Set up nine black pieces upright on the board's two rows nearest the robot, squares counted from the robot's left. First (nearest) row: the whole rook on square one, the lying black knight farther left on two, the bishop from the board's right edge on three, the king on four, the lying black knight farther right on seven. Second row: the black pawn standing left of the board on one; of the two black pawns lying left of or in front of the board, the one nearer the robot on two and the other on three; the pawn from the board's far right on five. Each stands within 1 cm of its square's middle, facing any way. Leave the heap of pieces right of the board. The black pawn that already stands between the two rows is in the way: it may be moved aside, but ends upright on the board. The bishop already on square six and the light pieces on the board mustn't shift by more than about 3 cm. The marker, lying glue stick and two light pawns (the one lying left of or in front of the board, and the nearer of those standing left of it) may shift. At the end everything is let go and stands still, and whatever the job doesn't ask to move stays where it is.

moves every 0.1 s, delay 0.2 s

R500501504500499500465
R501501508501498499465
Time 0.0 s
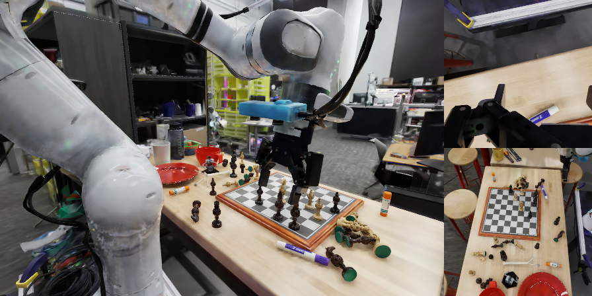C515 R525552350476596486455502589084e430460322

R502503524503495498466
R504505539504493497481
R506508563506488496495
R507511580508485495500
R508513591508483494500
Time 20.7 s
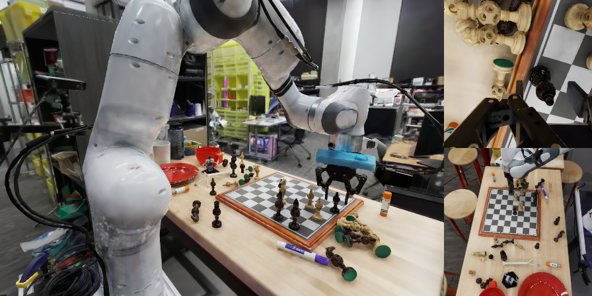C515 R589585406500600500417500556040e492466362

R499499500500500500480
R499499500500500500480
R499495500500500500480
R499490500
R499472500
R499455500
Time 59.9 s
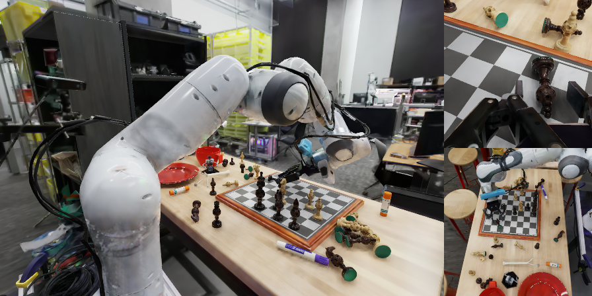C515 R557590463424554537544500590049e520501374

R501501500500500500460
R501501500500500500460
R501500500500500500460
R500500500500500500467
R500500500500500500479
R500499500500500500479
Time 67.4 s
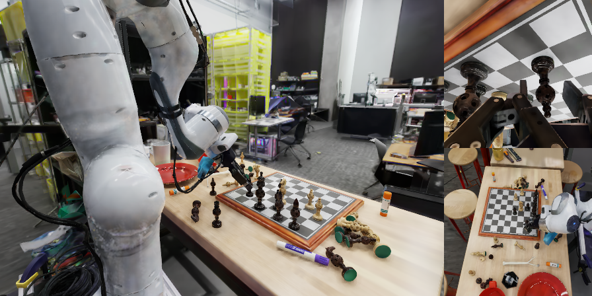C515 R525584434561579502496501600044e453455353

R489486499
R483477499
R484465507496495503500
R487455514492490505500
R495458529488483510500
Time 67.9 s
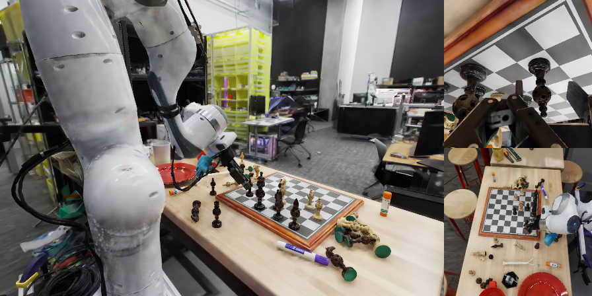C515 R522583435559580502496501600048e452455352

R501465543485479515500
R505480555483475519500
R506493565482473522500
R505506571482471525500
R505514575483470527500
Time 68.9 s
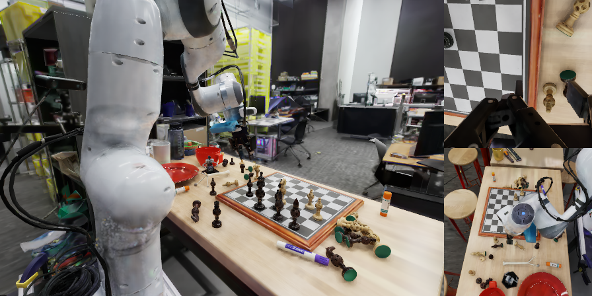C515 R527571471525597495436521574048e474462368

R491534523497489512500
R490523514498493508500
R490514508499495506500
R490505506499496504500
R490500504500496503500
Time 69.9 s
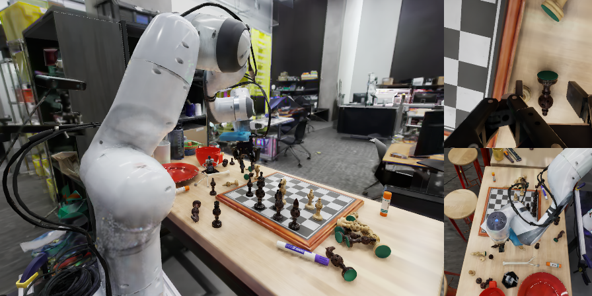C515 R528585481512599492423514562048e488473381

R495499501
R498499500
R500498499
R501498498
R501498498
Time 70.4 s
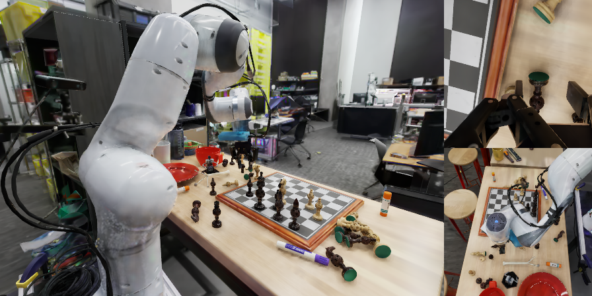C515 R526586482510599493421512560048e487473381

R500499498
R500499498
R500499498
R499499498
R499499498
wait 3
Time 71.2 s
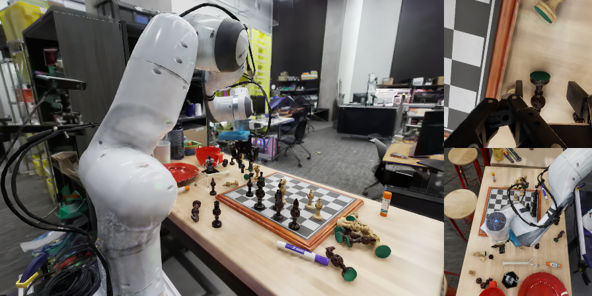C515 R527585482510599493421512560048e487473381

hold
hold
hold
hold
hold
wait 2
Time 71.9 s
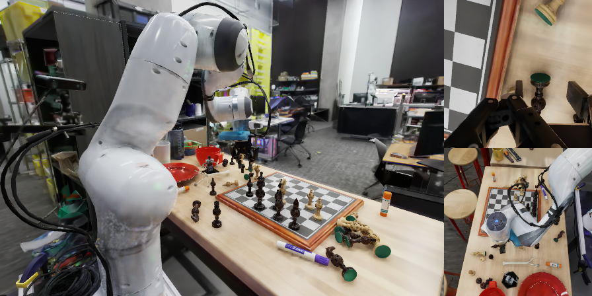C515 R526585482510599492421513560048e487473381

hold
R501503501500500500505
R501507501500500500505
R502515501500500500505
R503522501
R504527502
R505530503
R505527505
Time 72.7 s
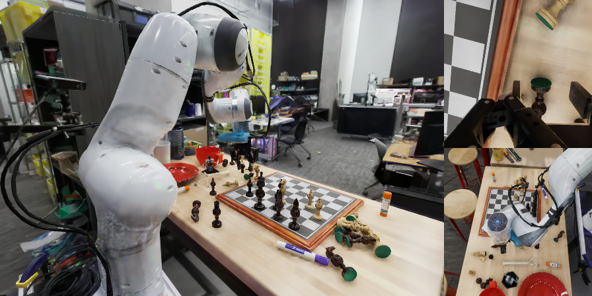C515 R526587480509599492421512560054e487473381

R506523506
R506518506
R506514506
R506510506
R505508507
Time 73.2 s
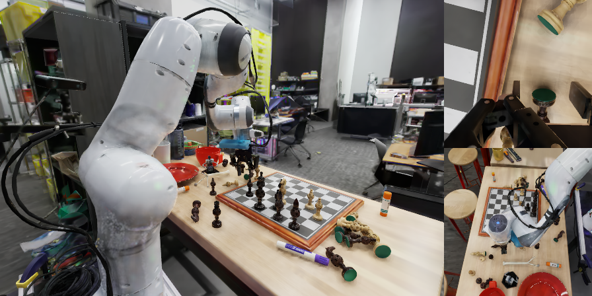C515 R526594480507599492421511561054e489475382

R505508507
R505508507
R505507506
R504505505
R504502504
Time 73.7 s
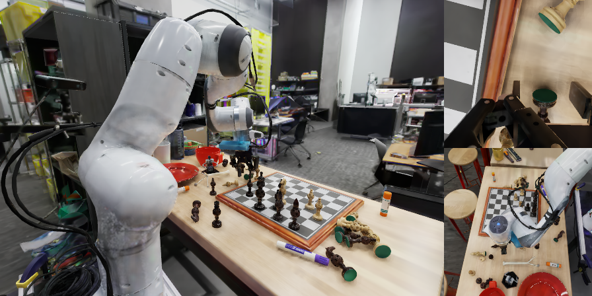C515 R526595480509599492421512560054e489476383

R503500504
R502499502
hold
hold
R499499498
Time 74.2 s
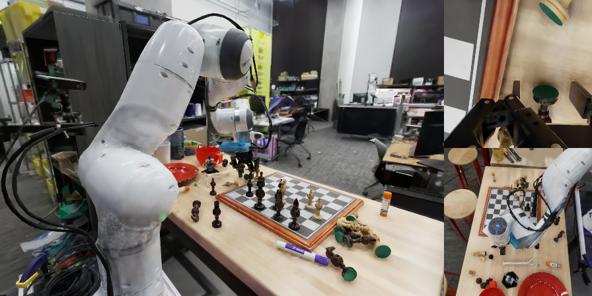C515 R528597482510599493421512560054e490477384

R499499498
R499499498
R499499498
R499499498
R499499498
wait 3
R500499499500500500460
R500498500500500500460
R500498500500500500460
R500498500500500500462
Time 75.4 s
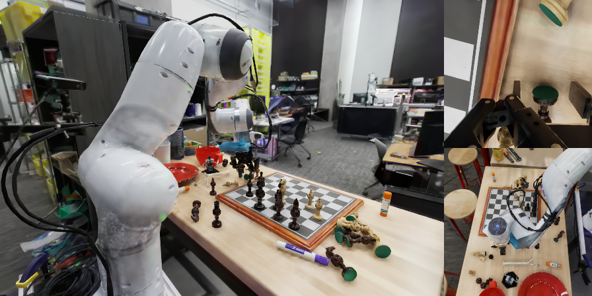C515 R527597481510599492421513560046e490477384

R500498500500500500473
R500498500500500500473
R500494500500500500473
R499490499
R499475499500501501490
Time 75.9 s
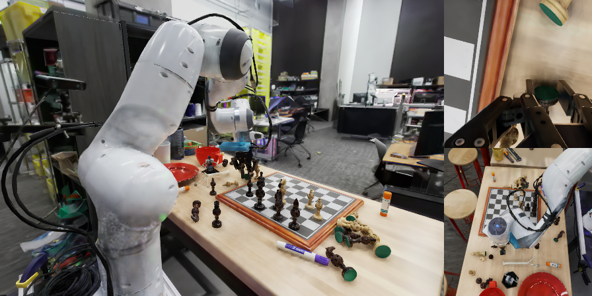C515 R528596481510599492421513560027e490477384

R498462499501503501490
R499444498501510502490
R500432496502517503490
R513439485503531503490
R525452476504542503490
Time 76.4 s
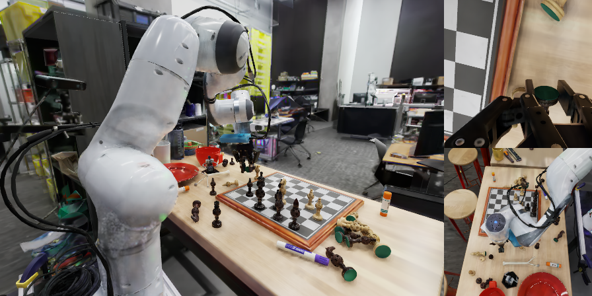C515 R529585481511599491425514564027e487473381

R538474467504550504490
R545490464503554504490
R547501464502556504490
R545506466502556504490
R539512471502554504490
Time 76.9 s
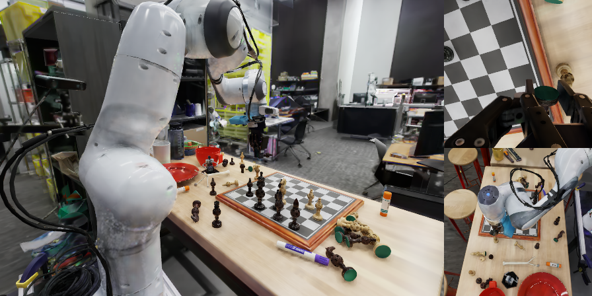C515 R541569470506599489472512595027e484468375

R535517476501553504490
R522532488501540504490
R511546498501527504490
R503550506502515503490
R500549510503508503490
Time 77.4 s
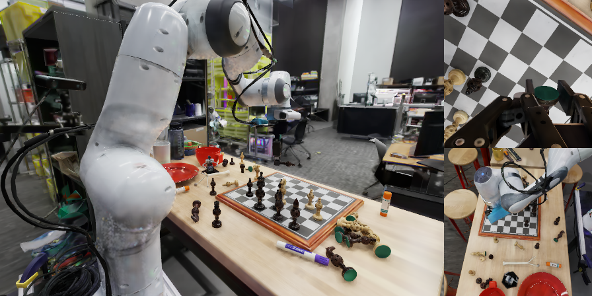C515 R555573457498599487535513593027e488469374

R499540509503505502490
R499531506503503502490
R499523505502502501490
R500518504502501501490
R500515504
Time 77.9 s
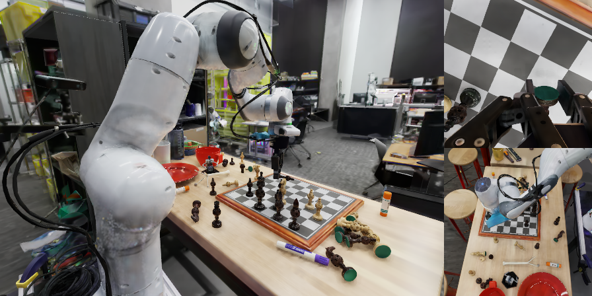C515 R555587458495599487543514589027e493474377

R500515504
R501513504
R501512503
R501510503
R501509503
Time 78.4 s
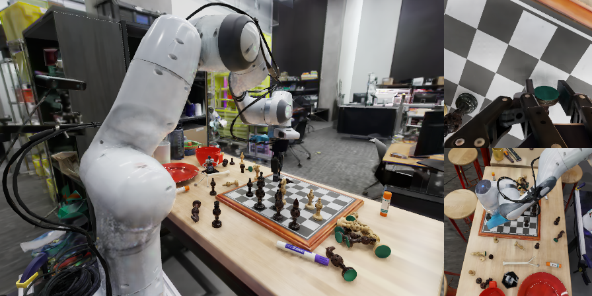C515 R555589459495599487543514589027e493475378

R501509503
R500509504
R500508503
R499505502
R499502502
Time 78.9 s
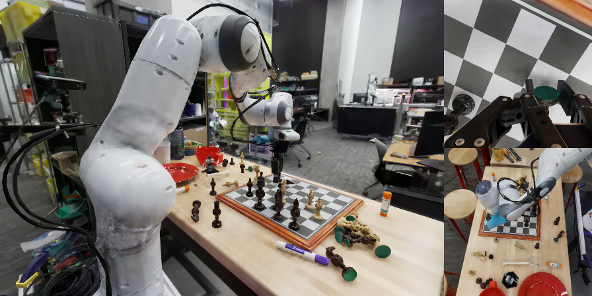C515 R556591459496599487544513589027e494475379

hold
hold
hold
R499499501501500501525
R499499501501500501525
